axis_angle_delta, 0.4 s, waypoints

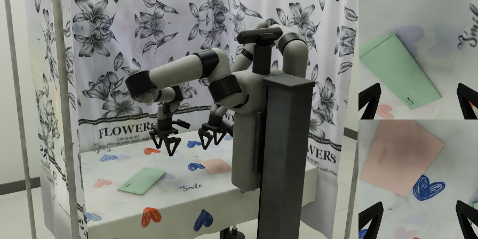R 304 -43 105, 7 14 -99, -34 93 10, 89. L 309 182 132, 1 0 -100, -100 -1 -1, 89. Camera -1131 1080 824, 79 -53 -32, -56 -83 0

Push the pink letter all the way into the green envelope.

right position: -2.5 -0.6 -4.2; rotation: -0.45 0.15 0.88 17.9
